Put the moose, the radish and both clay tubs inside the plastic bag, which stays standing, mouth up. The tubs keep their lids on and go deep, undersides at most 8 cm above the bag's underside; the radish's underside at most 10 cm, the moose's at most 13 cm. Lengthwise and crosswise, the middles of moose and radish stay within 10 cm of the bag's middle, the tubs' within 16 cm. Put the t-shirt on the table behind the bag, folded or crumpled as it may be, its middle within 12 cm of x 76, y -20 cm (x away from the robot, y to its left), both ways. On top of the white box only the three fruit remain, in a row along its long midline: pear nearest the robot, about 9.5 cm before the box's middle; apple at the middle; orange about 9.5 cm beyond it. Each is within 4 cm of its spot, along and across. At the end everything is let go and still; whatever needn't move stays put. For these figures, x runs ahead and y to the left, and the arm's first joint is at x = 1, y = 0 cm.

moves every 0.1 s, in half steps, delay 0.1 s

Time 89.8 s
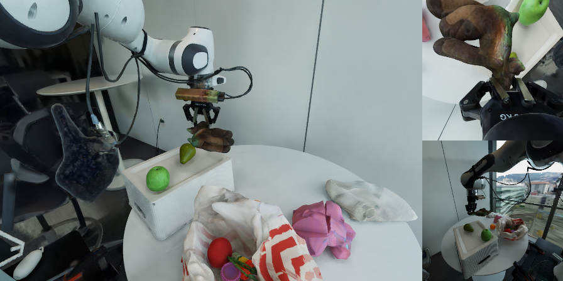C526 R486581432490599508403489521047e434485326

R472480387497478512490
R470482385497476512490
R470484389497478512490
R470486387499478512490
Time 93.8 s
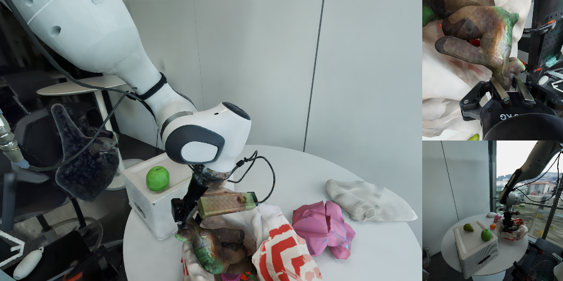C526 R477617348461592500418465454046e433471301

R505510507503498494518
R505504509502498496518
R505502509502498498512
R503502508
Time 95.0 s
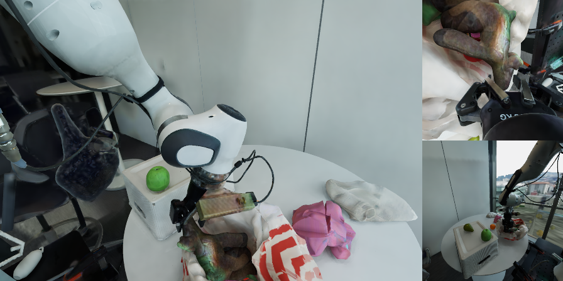C526 R478618349463593501418468453064e433471301

hold
hold
hold
hold
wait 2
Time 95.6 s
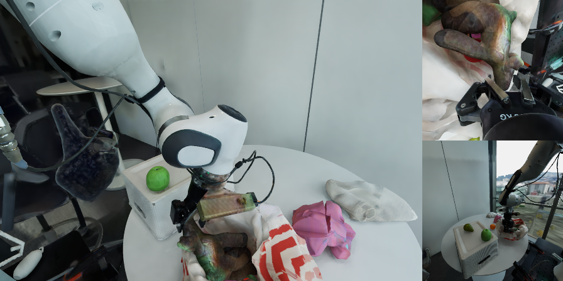C526 R478618349463593501418468453064e433471301

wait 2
R498454500
R498408500
R496366504494510495500
R491338505491522491500
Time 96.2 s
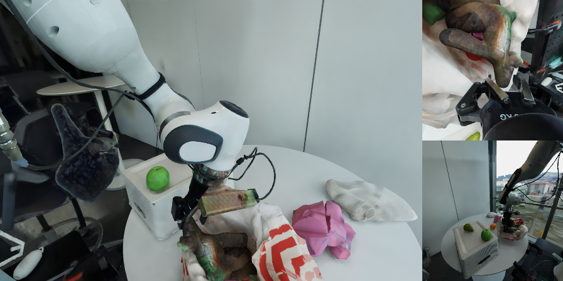C526 R479614350463593502418469452064e431470300

R486340525485534485524
R478354540482540482524
R475394556479538484522
R474430566479534486513
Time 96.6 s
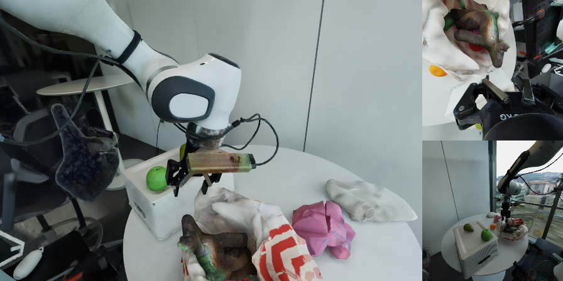C526 R479593358470595505410473466080e419465294

R480460560481530488500
R486482563483528490500
R492492568485528491500
R498498570487526491500
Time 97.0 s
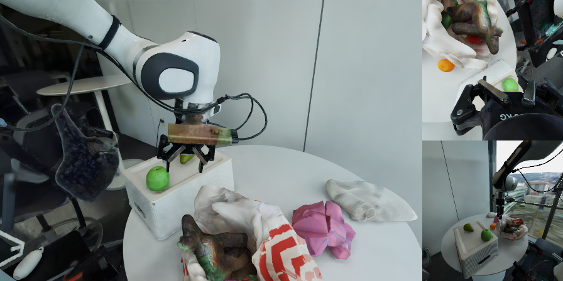C526 R476586368475597504405476480088e415464294

R501504578487524489500
R502508587487526487500
R504508583489524487500
R504508587489524487500
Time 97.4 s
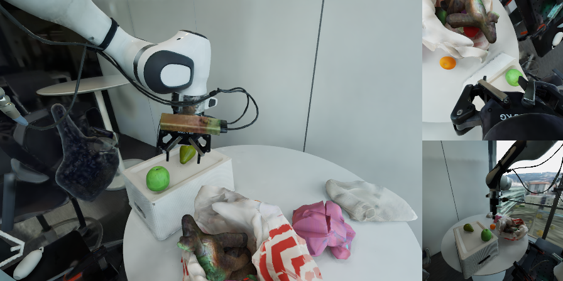C526 R473585382479598503402479493088e417466299

R504506589489526487500
R504506585491526487500
R504506589491526487500
R504506591491526487500
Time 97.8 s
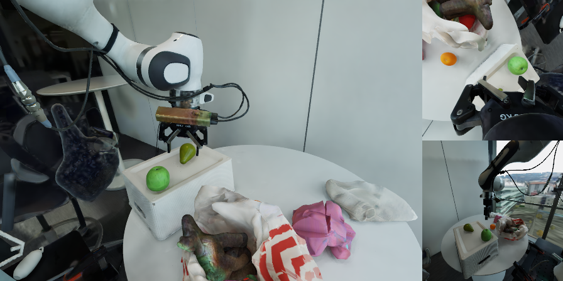C526 R472586395483599502402483504088e421468305

R506504589493524487500
R506504593493526487500
R505504595493526487500
R506504589493526487500
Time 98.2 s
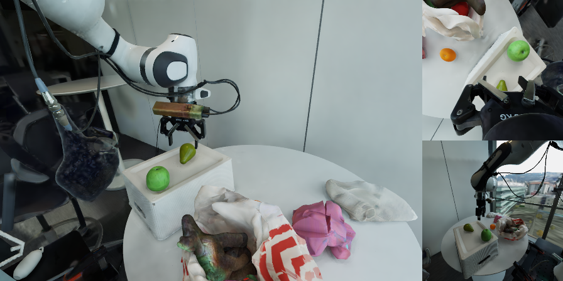C526 R471586408488599502402488516088e424472312

R504504591493526487500
R504504589493526487500
R506504583493524487500
R509502559493520489500
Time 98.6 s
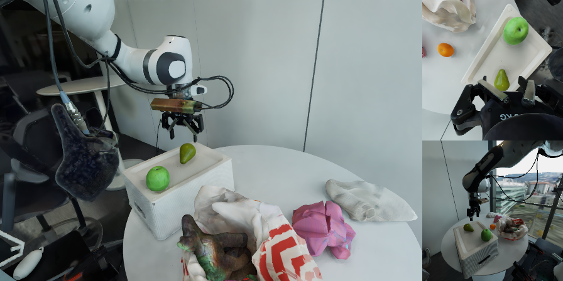C526 R469586422493600503404492526088e426476319

R512502545493518491500
R513498535493516491500
R513496531493516491500
R510496527493514493500
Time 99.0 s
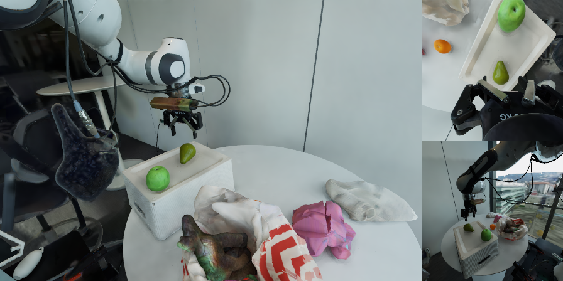C526 R469587431495600503406495533088e427480324

R508496523493512493500
R510496517493512493500
R511496513493510493500
R511496511491510493500
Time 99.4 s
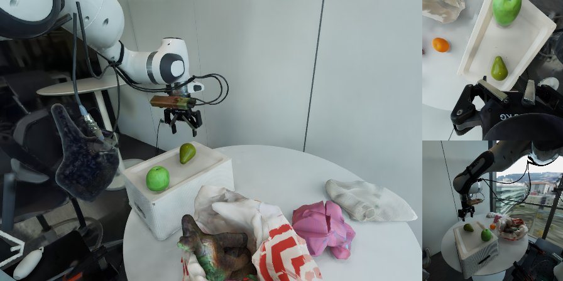C526 R468587436496600503407495536088e427482328

R511496511491510493500
R511496509493510493500
R512496503493508493500
R512496497493508493500
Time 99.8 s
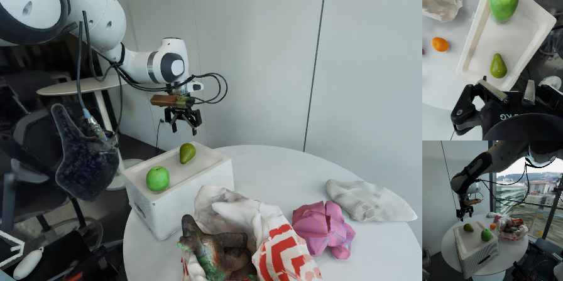C526 R468587438497600503408496538088e428484329

R511496493492506495500
R511496491492506495500
R511496489492506495500
R509496493494504495500
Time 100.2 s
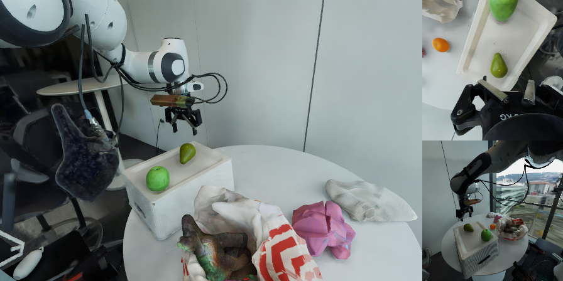C526 R469587438498600502408498540088e428485330

R504496496
hold
hold
hold
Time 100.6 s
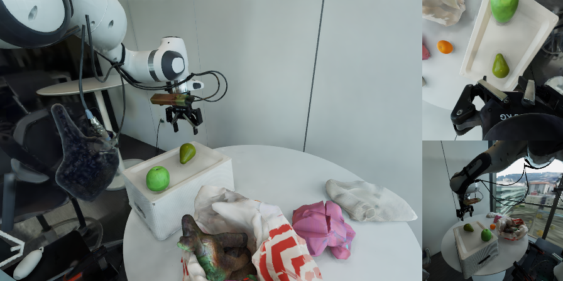C526 R470587438500600500409500541088e428485330

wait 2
R500530502502492500500
R498560504502486500500
R497572506502482500500
R497586508504480500500
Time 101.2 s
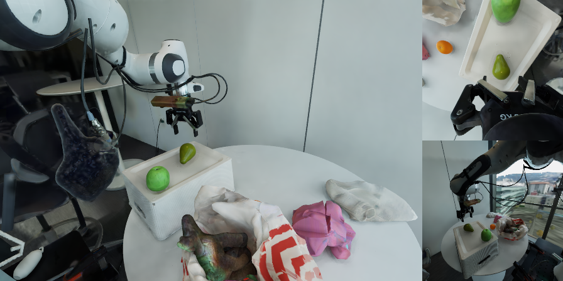C526 R470590437500600498408501539088e428486332

R497590510504478500500
R499580508506482501500
R499568506506486501500
R499556506506490501500
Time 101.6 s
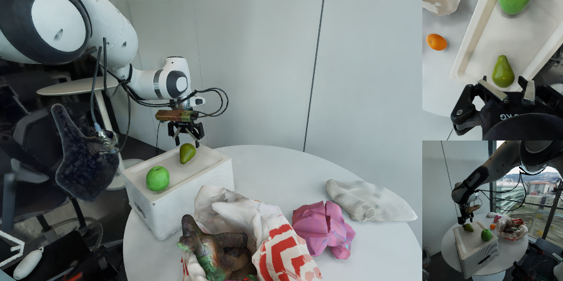C526 R469603438500600497406501533088e430491335

R500548504506492499500
R500530504506494499460
R500516502506494499460
R500506502506494499460
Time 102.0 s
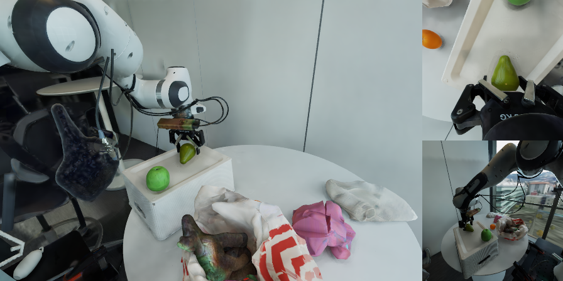C526 R469610438499600497405500532081e432494337

R500500502506494499460
R500500502506494499460
R500502500506494499460
R498502498504496500460
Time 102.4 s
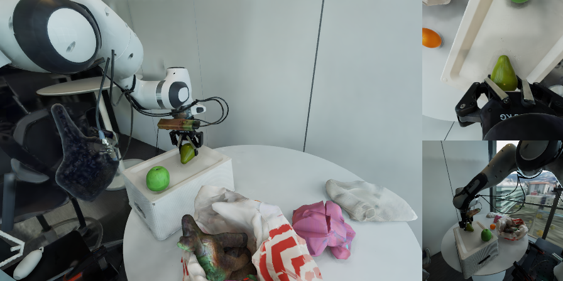C526 R469610439500600498405500532067e432494338

R499502494504498500460
R499502492
R499500492
R499500492
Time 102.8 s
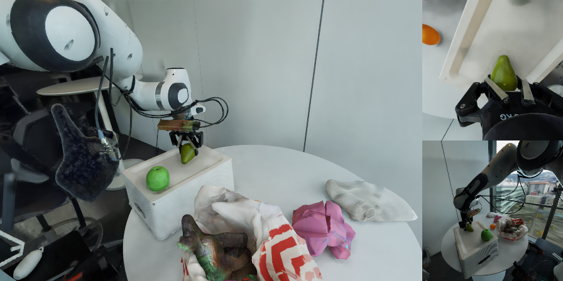C526 R469611440501600500405501530067e432494337

R499500492
R499472494
R498446496
R496420498
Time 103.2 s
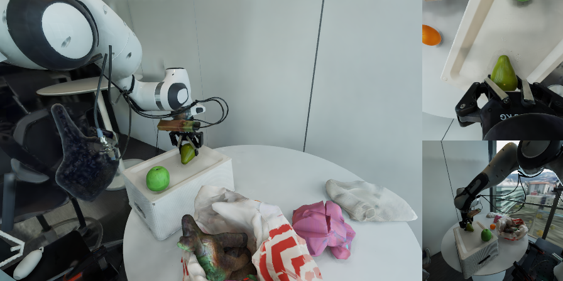C526 R470610439501600501405501530067e431493337

R494398499
R490416499
R490440499
R490468501
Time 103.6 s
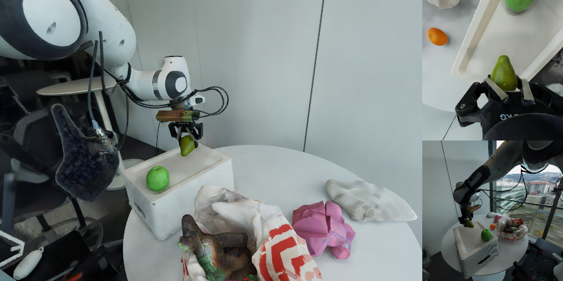C526 R471600439502600501405501530067e430489334

R488486501
R488490501495500506490
R490488503
R493486507
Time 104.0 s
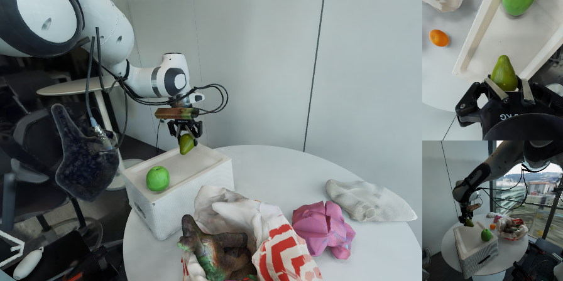C526 R470599438501600500405501530067e429488333

R497488510
R501492508
R501498506
R504502504
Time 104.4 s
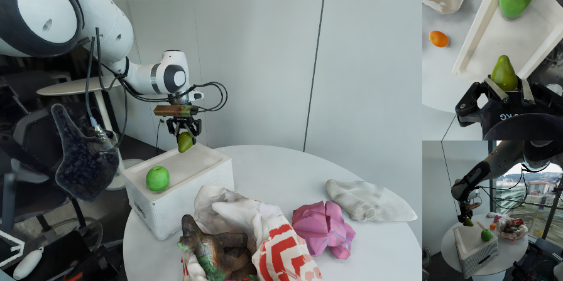C526 R469596438500600499405500530067e429488333

R502504502
R502506504
R500506504
R500506504
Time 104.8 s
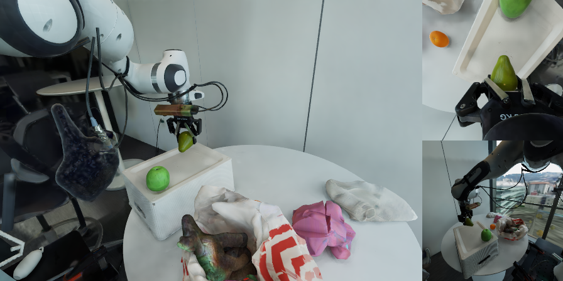C526 R469596438500600499405500530067e429488333

R500504502
hold
hold
hold
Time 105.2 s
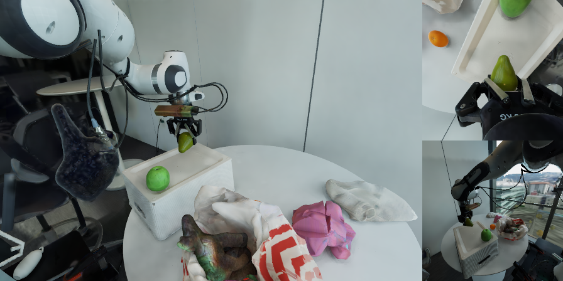C526 R469597439499600499405500530067e429488333

hold
R480492482
R455486464
R444482451
R432480435
R427480425
R431484425505504494490
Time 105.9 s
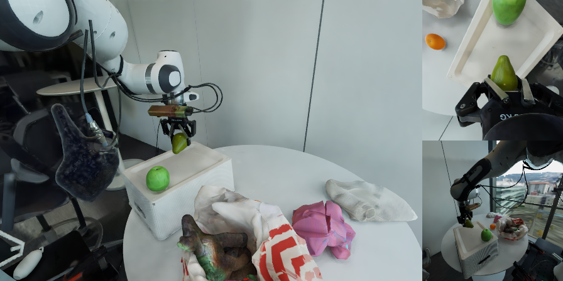C526 R462596435498600498404498528067e427485330

R427488419505506494490
R423490415505506494490
R431490421505506494490
R429494419505506494490
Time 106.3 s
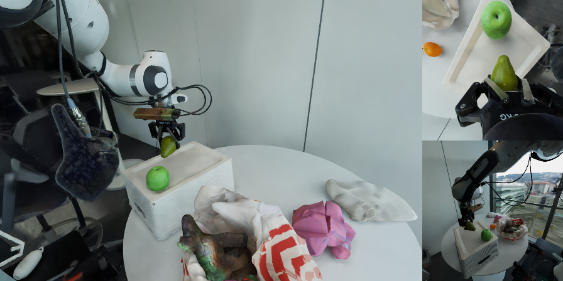C526 R453596428498600498404498527067e423479325

R427500417504506496490
R433502424504508496490
R448522437505508494490
R464536451505508494490
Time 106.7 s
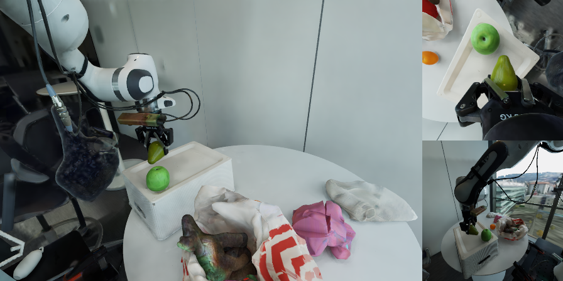C526 R442597419498600498404498527067e418473318

R475544462505506494490
R483544468504506496490
R490532477503506494490
R495530486503506494490
